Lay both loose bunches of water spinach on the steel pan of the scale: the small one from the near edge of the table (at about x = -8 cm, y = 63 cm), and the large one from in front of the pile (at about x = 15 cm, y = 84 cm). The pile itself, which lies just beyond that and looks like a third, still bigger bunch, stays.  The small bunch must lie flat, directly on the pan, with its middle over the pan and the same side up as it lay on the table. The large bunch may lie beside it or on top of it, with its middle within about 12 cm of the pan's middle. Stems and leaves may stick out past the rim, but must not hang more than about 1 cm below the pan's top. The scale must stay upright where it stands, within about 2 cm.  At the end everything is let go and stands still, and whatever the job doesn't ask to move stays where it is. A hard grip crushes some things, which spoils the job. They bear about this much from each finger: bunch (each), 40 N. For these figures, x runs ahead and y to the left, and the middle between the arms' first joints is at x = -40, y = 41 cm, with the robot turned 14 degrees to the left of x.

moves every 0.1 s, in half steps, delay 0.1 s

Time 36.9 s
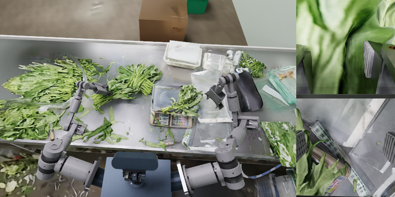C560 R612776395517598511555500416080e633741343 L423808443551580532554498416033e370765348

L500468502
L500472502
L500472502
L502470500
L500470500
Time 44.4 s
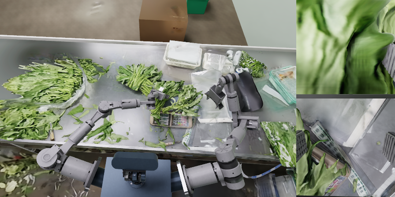C560 R612776395517598511555500416080e633741343 L526797430529579554588500453070e434722361

hold
hold
L498490494
L493478488
L491474488
L494476492
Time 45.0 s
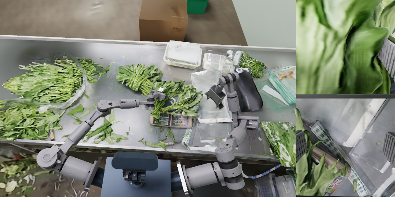C560 R612776395517598511555500416080e633741343 L525795428529579553588500452070e432720363

L496478492500500500511e492470510
L494474490500500500511e491466512
L492470494500500502509
L494472492
L496472490
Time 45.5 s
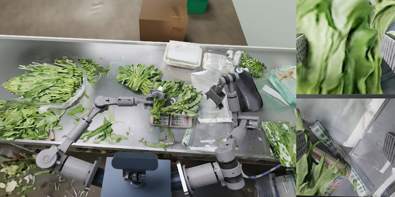C560 R612776395517598511555500416080e633741343 L523788426529580553588500452079e429714365

L498482494
L496482496
L494476494
L496472494
L498484496
